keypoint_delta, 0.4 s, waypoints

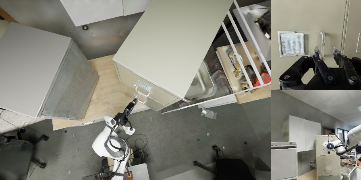R 9 838 124, 58 21 79, -11 98 -17, 39. Camera 1385, 1 97 23, 100 -1 0

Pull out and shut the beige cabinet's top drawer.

R542515557501497501500505499
